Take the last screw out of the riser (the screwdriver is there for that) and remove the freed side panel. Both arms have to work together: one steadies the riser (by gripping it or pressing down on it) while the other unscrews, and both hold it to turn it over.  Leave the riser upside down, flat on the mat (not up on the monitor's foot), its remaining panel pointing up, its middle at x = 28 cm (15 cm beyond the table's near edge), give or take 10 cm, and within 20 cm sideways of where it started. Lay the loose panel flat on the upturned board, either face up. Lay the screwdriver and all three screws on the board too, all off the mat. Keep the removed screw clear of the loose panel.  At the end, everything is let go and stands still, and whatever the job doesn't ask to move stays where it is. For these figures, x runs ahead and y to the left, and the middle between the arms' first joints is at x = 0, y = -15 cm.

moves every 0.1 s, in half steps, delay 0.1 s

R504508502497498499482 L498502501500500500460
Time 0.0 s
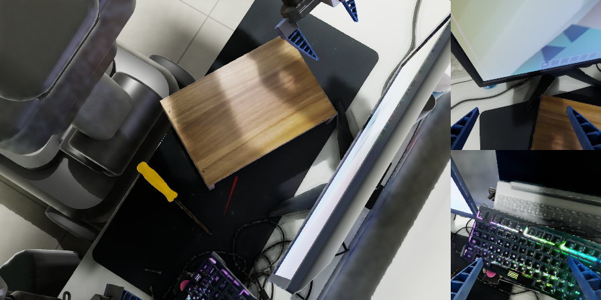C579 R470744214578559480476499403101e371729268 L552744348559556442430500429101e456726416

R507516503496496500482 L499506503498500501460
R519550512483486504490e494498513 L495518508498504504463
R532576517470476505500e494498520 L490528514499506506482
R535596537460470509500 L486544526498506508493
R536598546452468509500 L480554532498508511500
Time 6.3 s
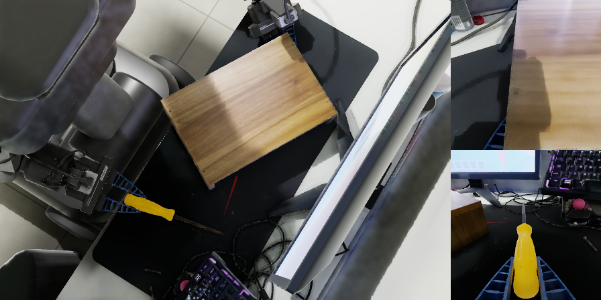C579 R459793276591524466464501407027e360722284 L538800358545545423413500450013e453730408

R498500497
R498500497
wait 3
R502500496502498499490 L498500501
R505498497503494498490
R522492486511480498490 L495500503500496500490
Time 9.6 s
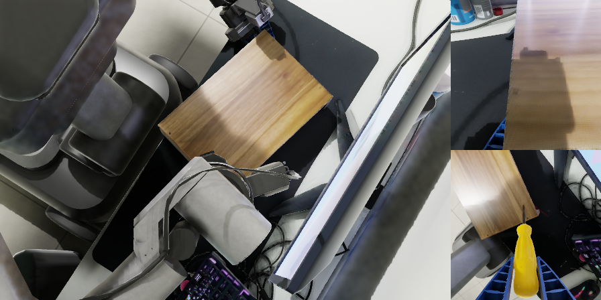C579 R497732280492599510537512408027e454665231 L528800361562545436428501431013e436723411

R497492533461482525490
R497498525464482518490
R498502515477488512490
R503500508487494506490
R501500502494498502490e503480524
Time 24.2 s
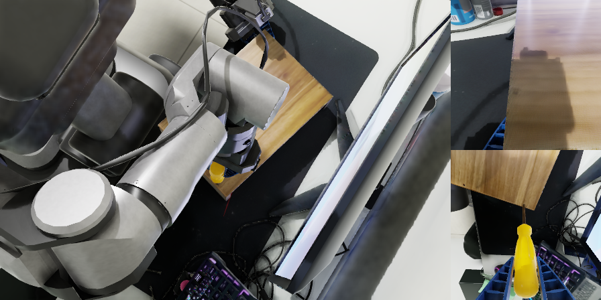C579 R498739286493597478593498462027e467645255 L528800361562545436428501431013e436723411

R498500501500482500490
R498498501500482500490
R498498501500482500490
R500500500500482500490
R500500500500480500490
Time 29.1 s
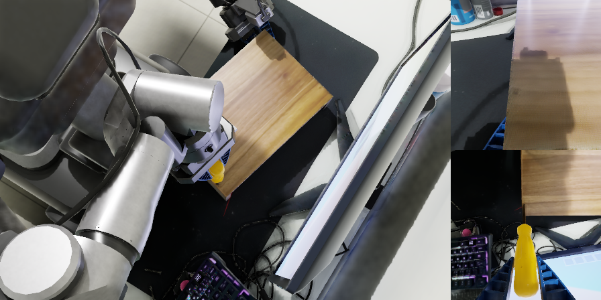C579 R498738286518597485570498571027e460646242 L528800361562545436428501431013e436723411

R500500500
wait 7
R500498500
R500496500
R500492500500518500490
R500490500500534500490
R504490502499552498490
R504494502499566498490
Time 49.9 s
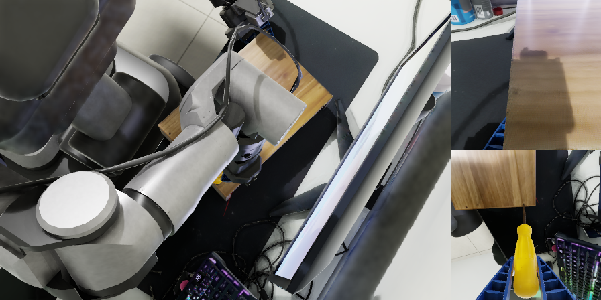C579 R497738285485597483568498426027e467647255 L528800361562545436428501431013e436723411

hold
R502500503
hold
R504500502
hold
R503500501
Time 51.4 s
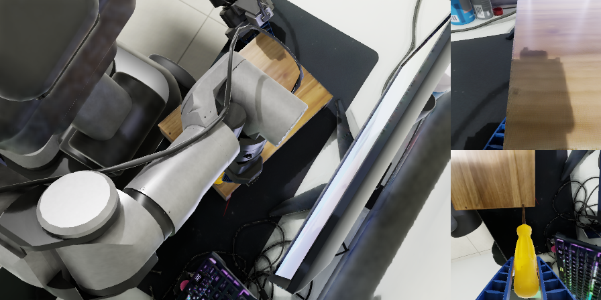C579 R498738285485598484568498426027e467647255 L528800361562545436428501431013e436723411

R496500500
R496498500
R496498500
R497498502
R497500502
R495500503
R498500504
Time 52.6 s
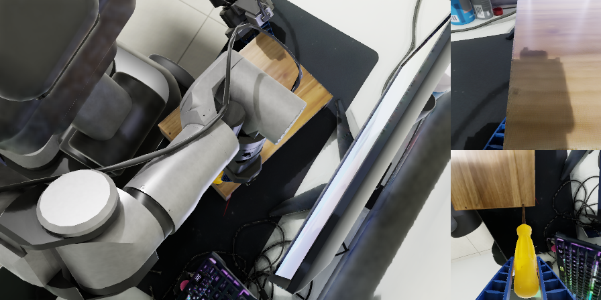C579 R498738286485597483568497426027e468647255 L528800361562545436428501431013e436723411

hold
R501502502
hold
R502500499
hold
hold
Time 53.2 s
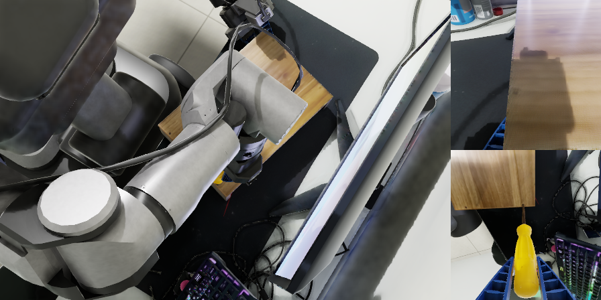C579 R498738286485597483568498427027e468647255 L528800361562545436428501431013e436723411

R499500498
hold
R499498498
R499498498
R497500499
hold
R496500500
R496500500
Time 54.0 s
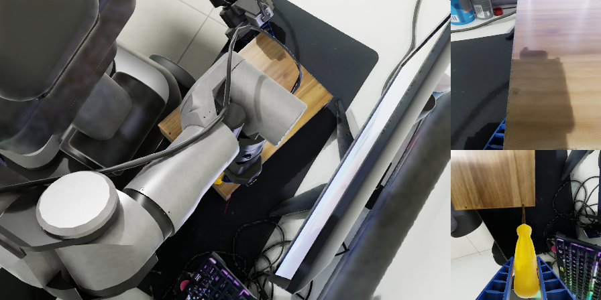C579 R498738285485597483568498426027e467647255 L528800361562545436428501431013e436723411

R497498502
R497498502
R497498502
R498500504
R498500504
R499500506
R500500504
hold
R503500501
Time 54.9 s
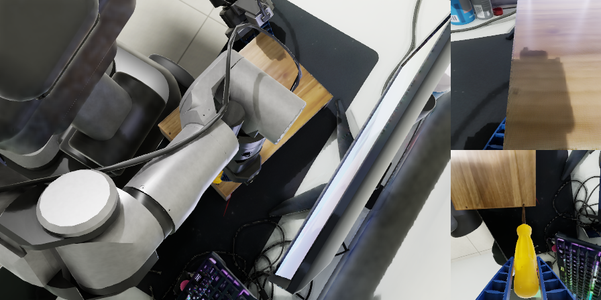C579 R497738286485597483568498426027e468647255 L528800361562545436428501431013e436723411

R503502501
R504504500
R504504500
R503504498e502512496
R502504496e501510494
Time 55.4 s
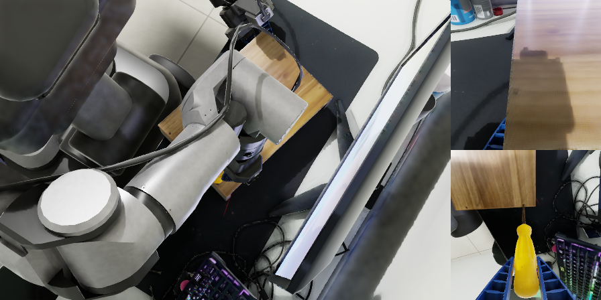C579 R498738286485597483568498427027e468647255 L528800361562545436428501431013e436723411

R502502496
R502502496
R500500496
R500500496
hold
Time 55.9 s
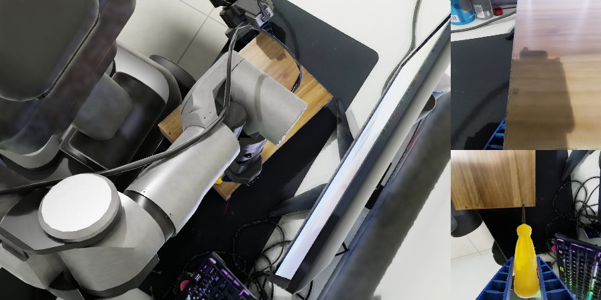C579 R498738285485597483568498427027e468648254 L528800361562545436428501431013e436723411

R501504497
R499506498
R499504498
R499502498
R497500499
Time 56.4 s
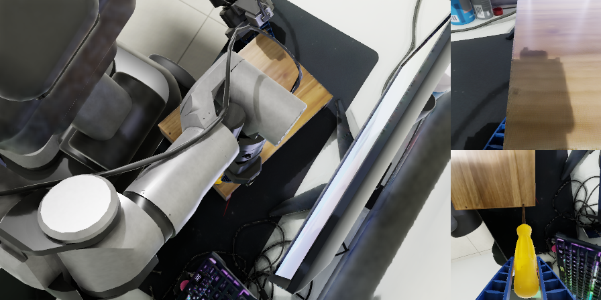C579 R497738285485597483568498426027e468648254 L528800361562545436428501431013e436723411

hold
R498500501
R499500503
hold
R501500502
R502500503
hold
R504500502
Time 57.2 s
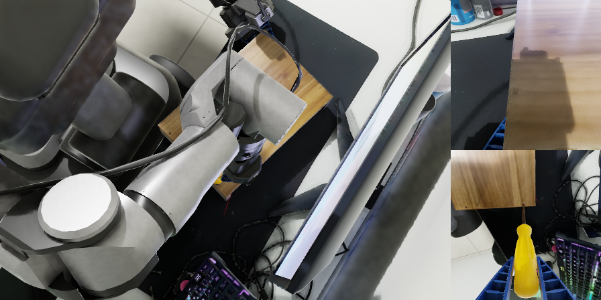C579 R497738286485597483568498426027e468648254 L528800361562545436428501431013e436723411

R504502502
hold
R503502501
R503502498
hold
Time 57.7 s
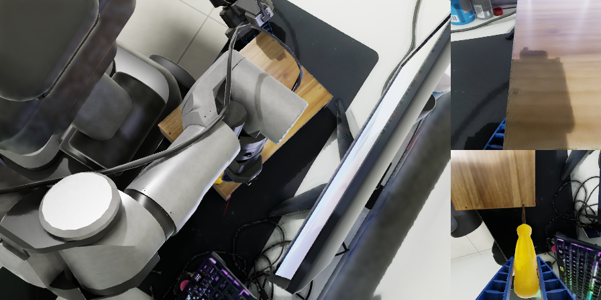C579 R498738286485597483568498426027e468648254 L528800361562545436428501431013e436723411

R501500497
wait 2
R500502496
R500502496
R498502497
hold
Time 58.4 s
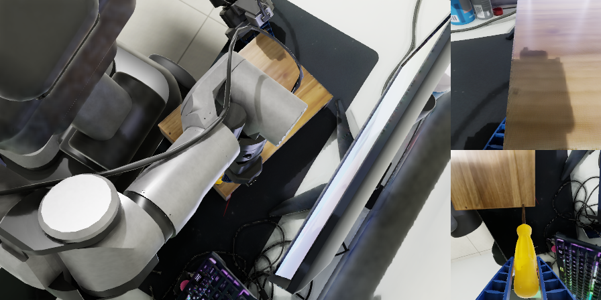C579 R498738285485597484568498426027e468648254 L528800361562545436428501431013e436723411

R498500497
R497500499
R497498499
R497498499
R498500501
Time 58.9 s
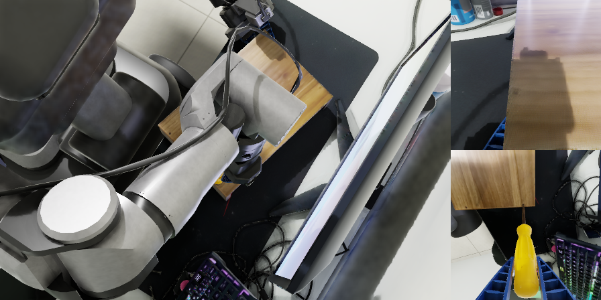C579 R497738285485597483568498427027e467648254 L528800361562545436428501431013e436723411

R499500503
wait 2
R500500504
R500500504
R502500503
hold
R504500502
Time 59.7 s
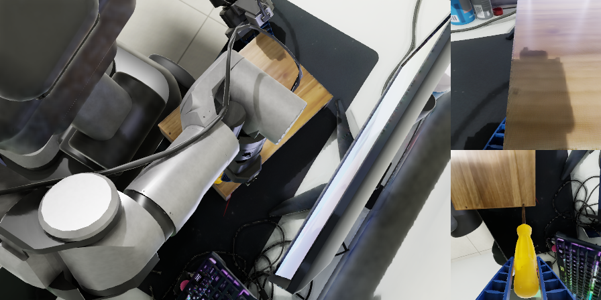C579 R497738286485597483568498426027e468648254 L528800361562545436428501431013e436723411

R504500500
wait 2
R503502498
R502502496
R502500496
R502500496
R500500496
hold
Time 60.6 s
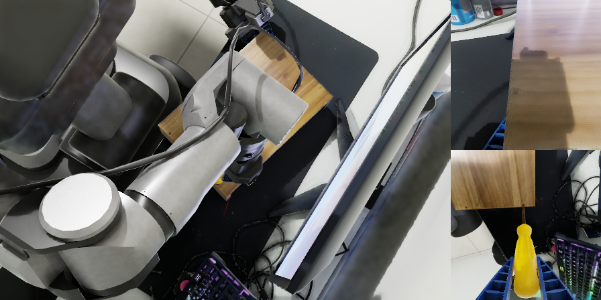C579 R498738285485597483568498426027e468648254 L528800361562545436428501431013e436723411

R499502498
hold
R500500500
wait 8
R500498500
R498494501
R496490505
R494490509
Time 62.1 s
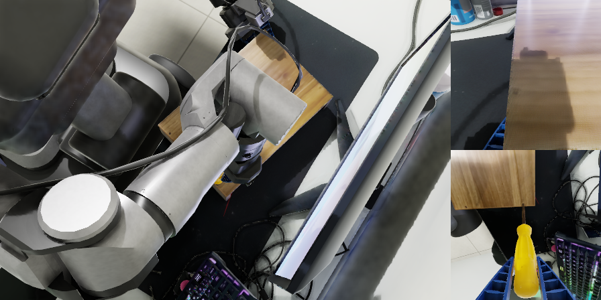C579 R497738285485597483568498426027e467647254 L528800361562545436428501431013e436723411

R493490511e495484508
R495494508e497484507
R499496503
hold
hold
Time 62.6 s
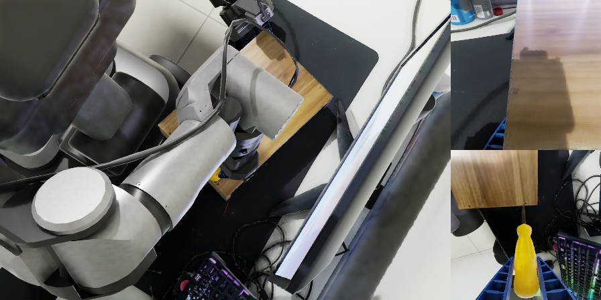C579 R496737287485597483568498426027e467645255 L528800361562545436428501431013e436723411

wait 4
R498502501
hold
R500504500
R502504499
R499506498
R501506497
R499506498
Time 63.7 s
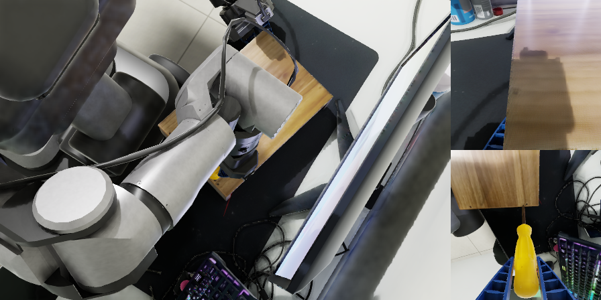C579 R496738287485597483568498427027e467646255 L528800361562545436428501431013e436723411

R499506498
R499506498
R499506498
R499506498
R499506498
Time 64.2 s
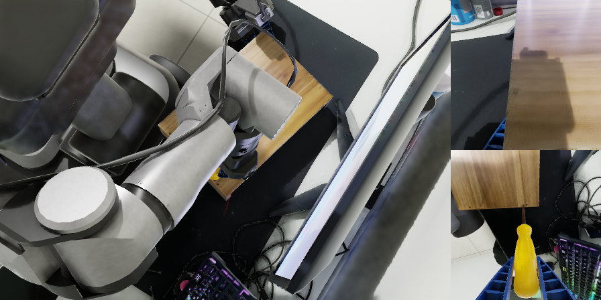C579 R496738287484597484566498425027e467646255 L528800361562545436428501431013e436723411

R500500500
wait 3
R500500500
R500498500
R502496496500520500490
R506494491500536500490
R509498487500534500490
R507502489500530500490
R503504493500516500490
R501504497
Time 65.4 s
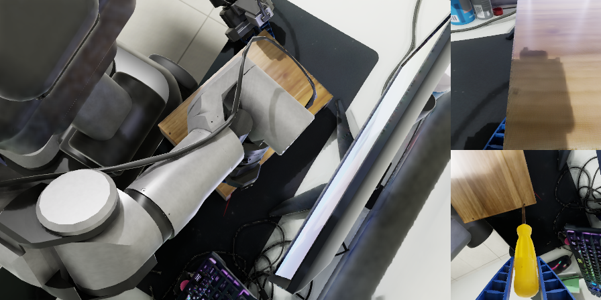C579 R497738286481597488547498412027e467647255 L528800361562545436428501431013e436723411

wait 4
R501500497
R502502496
R503506498500494500490
R506506501500488500490
R499504503500486500490
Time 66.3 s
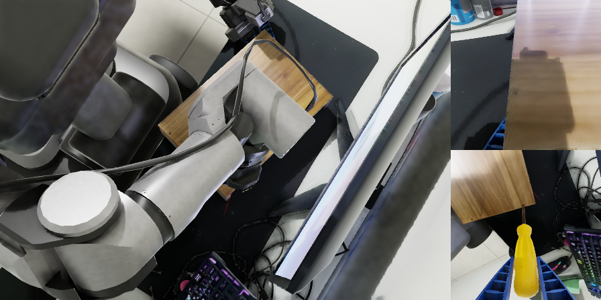C579 R498739286481597487551498414027e467647254 L528800361562545436428501431013e436723411

R496504500500486500490
R496502498500486500490
R497502495500486500490
R500500496500486500490
R504500495500486500490
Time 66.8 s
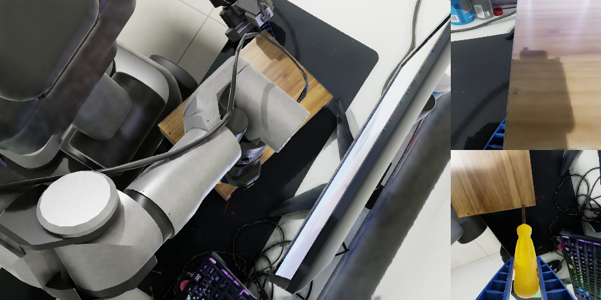C579 R497739285484598485561498421027e467647255 L528800361562545436428501431013e436723411

R504498500500484500490
R504498502497484499490
R502500503497486499490
R499500503499486498490
R497500499500486500490
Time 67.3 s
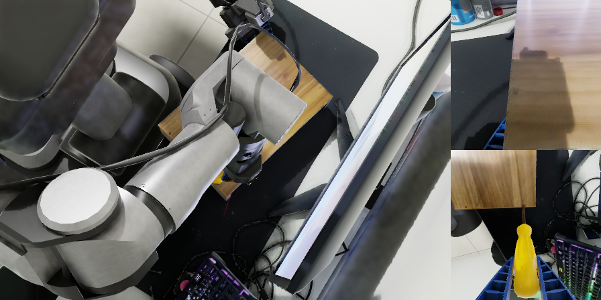C579 R498739286486597483571498429027e468647255 L528800361562545436428501431013e436723411

R496500498500484500490
R498500497500484500490
R501500494500486500490
R502500496500486500490
R506500498500486500490
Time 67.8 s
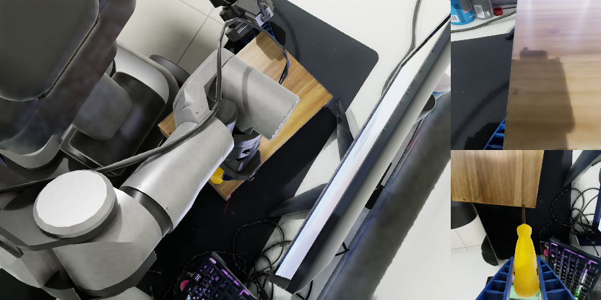C579 R498739285488598481580498439027e467646255 L528800361562545436428501431013e436723411

R506500501500486500490
R502500503499486498490
R499500503499486498490
R497500502500484500490
R500500500500484500490
